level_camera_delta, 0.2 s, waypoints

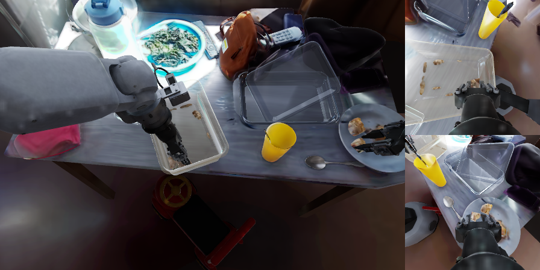R 445 664 311, -32 90 31, 65 -3 76, 42. L -48 670 264, 31 94 -16, 33 -26 -91, 33. Camera 697, -1 89 45, 100 1 0

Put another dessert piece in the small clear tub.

R506463495499497499501 L499471506501500499497
